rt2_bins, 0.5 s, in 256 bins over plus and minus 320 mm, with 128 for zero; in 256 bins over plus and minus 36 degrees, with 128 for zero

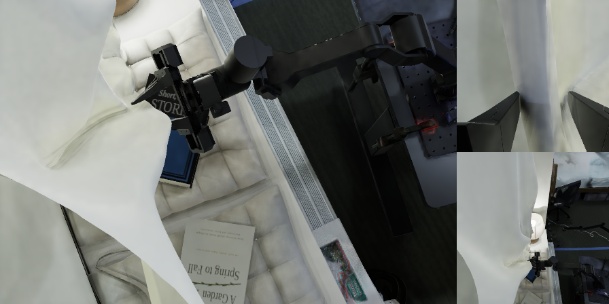R 657 13 343, 92 27 27, 14 -90 41, 39. Camera 596 323 1208, -6 -24 -97, -97 25 0

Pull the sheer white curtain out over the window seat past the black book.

0 131 168 139 144 129 128 255
